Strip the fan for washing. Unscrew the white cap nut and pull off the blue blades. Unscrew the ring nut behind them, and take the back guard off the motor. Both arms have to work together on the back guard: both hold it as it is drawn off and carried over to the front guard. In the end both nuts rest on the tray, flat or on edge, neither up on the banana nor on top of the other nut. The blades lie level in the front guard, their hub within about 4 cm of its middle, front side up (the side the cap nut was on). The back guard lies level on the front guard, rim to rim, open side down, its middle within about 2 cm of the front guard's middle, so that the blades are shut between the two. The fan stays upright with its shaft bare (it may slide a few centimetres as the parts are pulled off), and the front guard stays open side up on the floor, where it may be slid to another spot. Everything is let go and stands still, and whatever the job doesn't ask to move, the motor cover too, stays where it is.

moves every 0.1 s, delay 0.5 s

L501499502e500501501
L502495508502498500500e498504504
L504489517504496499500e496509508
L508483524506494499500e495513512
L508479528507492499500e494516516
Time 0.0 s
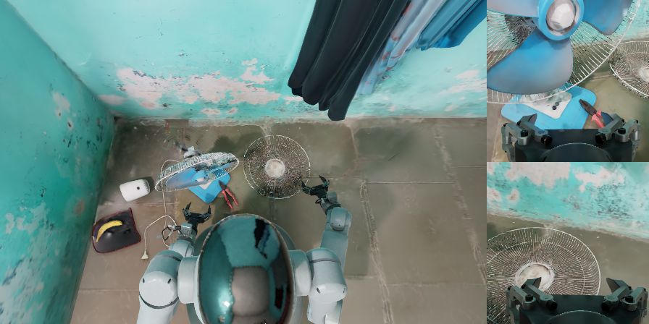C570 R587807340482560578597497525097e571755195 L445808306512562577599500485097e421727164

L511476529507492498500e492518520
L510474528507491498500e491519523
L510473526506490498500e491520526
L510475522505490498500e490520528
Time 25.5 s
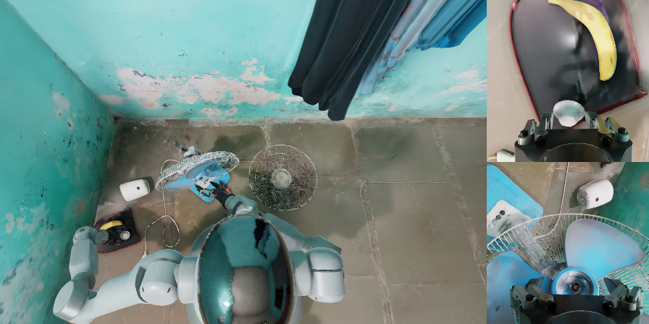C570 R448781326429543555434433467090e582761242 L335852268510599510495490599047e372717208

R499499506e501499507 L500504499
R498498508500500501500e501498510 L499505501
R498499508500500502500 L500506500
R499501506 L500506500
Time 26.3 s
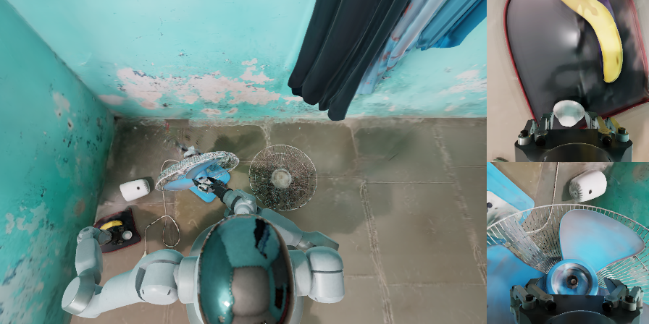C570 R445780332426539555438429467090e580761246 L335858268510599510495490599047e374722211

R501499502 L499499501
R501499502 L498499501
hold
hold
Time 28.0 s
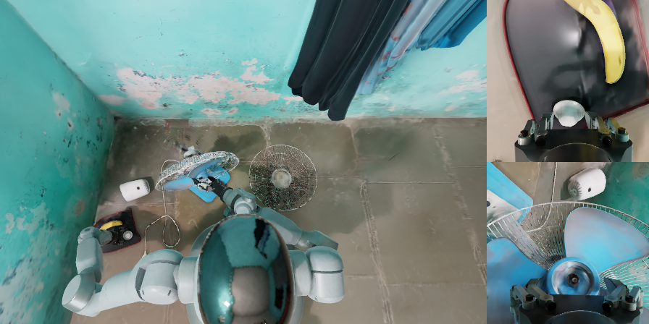C570 R444780333426538555438428467090e579761247 L335859268510599510494490599047e373722212

R502500501500500500460 L500500501500500500512
R501499501500500500460
R502499497500500500460 L500493499
R503500493500500500460 L500486499
R504500490 L499483500
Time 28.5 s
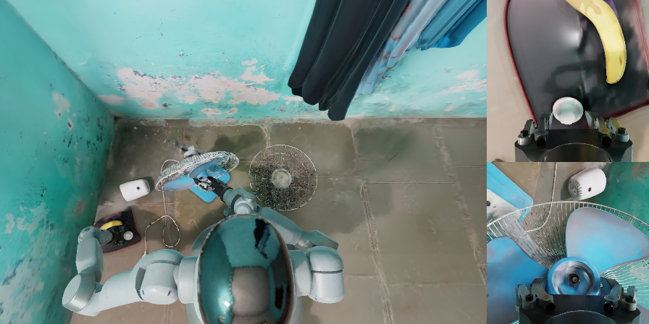C570 R444780333426539555438428467079e579761247 L335859268510599510494491599055e373722212

R504500489 L501484501
R505501484 L501485501
R506501482e513496492 L501487501
R505501482e513496493 L500490500
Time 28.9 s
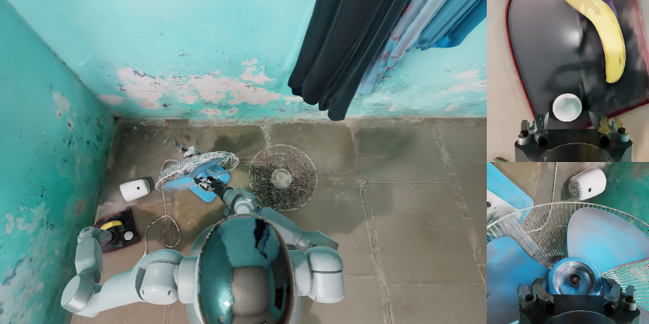C570 R445780333426539555438428468077e580761247 L335857268510599510494491599062e373721211

R503500489 L501494500
R502499491 L501498500e504505494
R503499492 Le505507494
R503500490 L502500501
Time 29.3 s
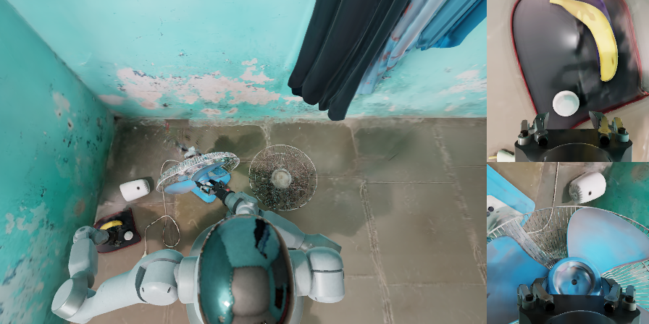C570 R447781327426539555438428468077e583760244 L335850268510599510494491599062e371715208

R503500491
R502499492
R502499492
R502498492
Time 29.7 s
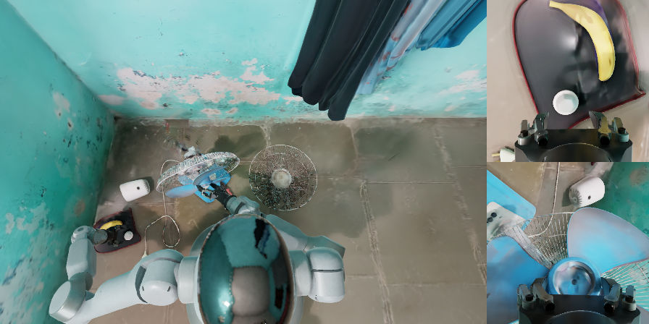C570 R449781324426539555438428468077e586759242 L335849267510599509494491599062e371714207

R501498495
R500498498
hold
hold
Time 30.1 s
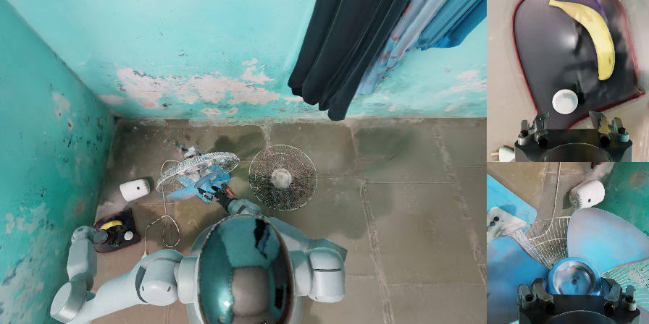C570 R450782321426539555438428468077e587759240 L335849268510599510494491599062e371715207

hold
hold
hold
hold
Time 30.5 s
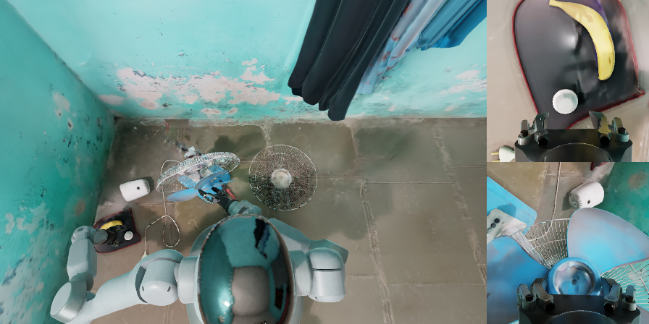C570 R450782320426539555438428468077e588758239 L335849268510599509494491599062e371715206

hold
R512502495495503502490 L513497506503504501500
R525503491490506503490 L527494513507508502500
R530503491489506502490 L534494515508509501500
R531502494490506502490 L534496514507510501500
R532504495490506502490 L534498515507510501500
R533507495490506501490 L536499516507510501500
R523504498493504501490 L525500510505506501500
R524505499493504501490 L526500510505506501500
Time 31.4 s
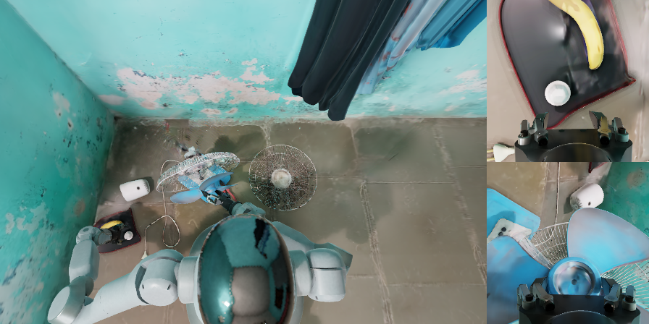C570 R456783317428542555439424478077e592757235 L341847271508599515501485599062e371713203

R530508498491505501490 L530500512506508503500e499495496
R535510498490505501490 L537499514507510502500e500496496
R526506499493504500490 L527499509505508501500
R527507500493504500490 L526499510505506502500
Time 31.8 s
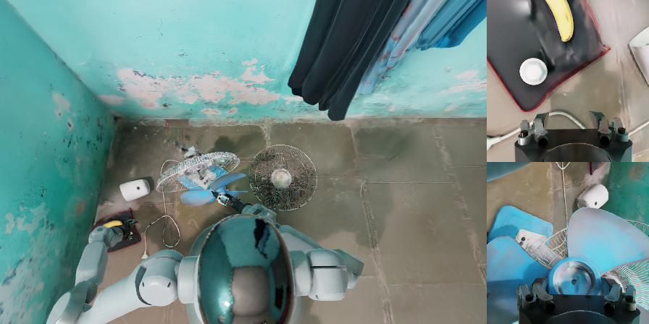C570 R468785315431549553439421494077e599753229 L353846278508597523515476596062e373711199

R530509499490504502490 L530498512506507503500
R537512501490505500490 L538497513507509502500
R527508502493504500490 L526498509505507502500
R525509502493504500490 L526498509504506502500
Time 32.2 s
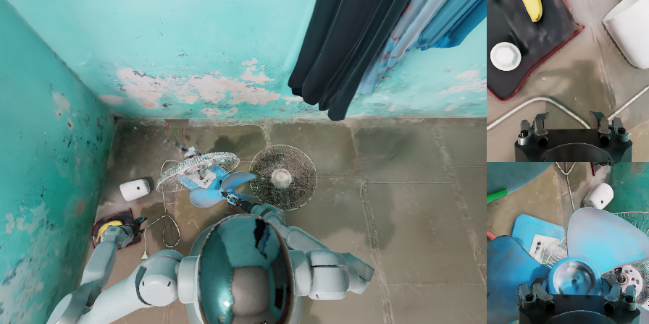C570 R479788314433555551441420508077e605748225 L364846284508595530527469591062e373711197

R530511502490504501490 L530496513506507504500
R537514502489505501490 L537495516507509504500
R529511504493504499490 L528496510505506502500
R527512504493504500490 L526494511505506502500
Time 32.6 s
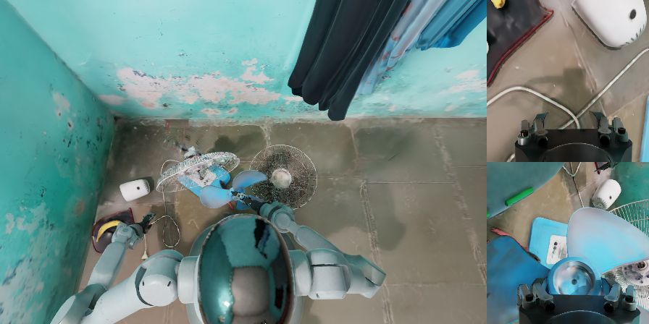C570 R492792314436561547443422524077e612742223 L376845290507592538539462584062e375713195

R529513504491505502490 L529493513505507505500
R537517506490506500490 L536492515506508505500
R527512505493504500490 L527494510505506502500e506509497
R525511506493504500490 L525494509504505503500e507509497
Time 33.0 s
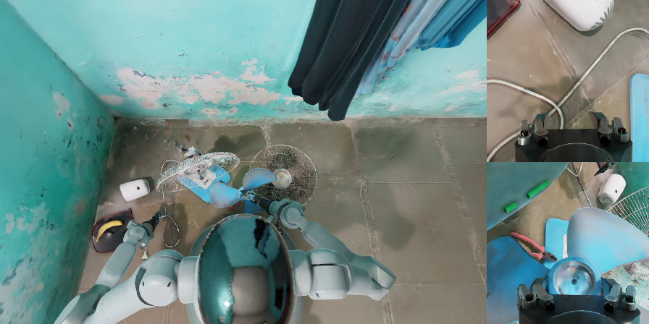C570 R501796314438566543445424536077e617737222 L386844295505590544549459577062e376714195

R528514506490505502490 L528490513505506506500
R534516510490506501490 L536487516506508505500
R527512509493504500490e501499501 L526492510504505503500
R524511509493504501490e499502501 L524491509504504504500
